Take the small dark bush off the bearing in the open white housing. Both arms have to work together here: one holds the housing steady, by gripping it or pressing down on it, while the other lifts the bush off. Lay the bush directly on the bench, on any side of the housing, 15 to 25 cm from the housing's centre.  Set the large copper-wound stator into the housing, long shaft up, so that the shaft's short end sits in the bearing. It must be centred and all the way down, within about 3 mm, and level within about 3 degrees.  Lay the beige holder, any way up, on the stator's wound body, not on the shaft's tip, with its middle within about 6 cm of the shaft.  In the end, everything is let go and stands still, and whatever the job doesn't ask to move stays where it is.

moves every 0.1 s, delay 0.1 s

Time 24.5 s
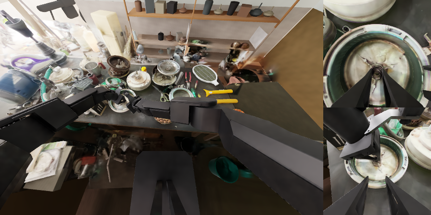C559 R442631335435561546558500581040e540569295 L427639348525591534581500441023e389557269

R505510498 L500499500500500500494
R505510498 L499499500500500500494
R505510498 L500499500500500500504
R505510498
R505510498
R505510498 L499494500
R505510498 L499489501
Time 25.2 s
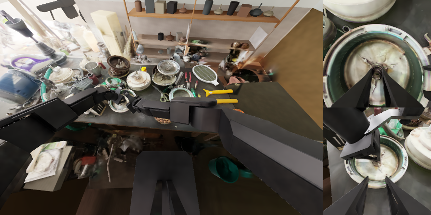C559 R442631335435561546558500581040e540569295 L427639348524591534581500441023e389557269

R505510498 L500482501
R505510498 L498476502
R505510498 L495467502
R505510498 L495461503
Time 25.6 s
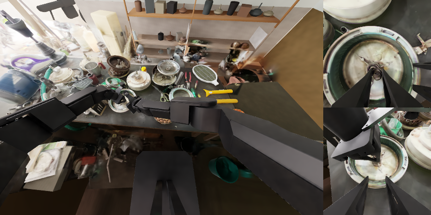C559 R442631335435561546558500581040e541569295 L429636346524592531581499441023e388556268

R513498493 L500461503503500499500
R521486487 L504464503504500499500
R525475482 L510476496503501499500
R525469485 L512484492
